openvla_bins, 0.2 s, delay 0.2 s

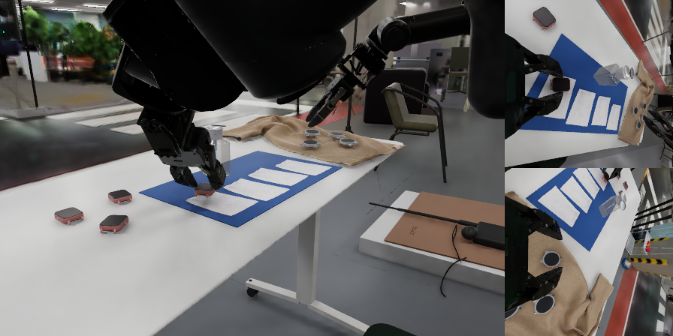R 166 -130 1139, -65 71 26, 5 -30 95, 71. L -97 38 773, 15 54 83, 97 7 -22, 39. Camera 306, 0 -95 -30

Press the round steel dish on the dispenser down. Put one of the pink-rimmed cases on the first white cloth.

128 129 129 128 128 128 194 129 129 128 128 128 128 76
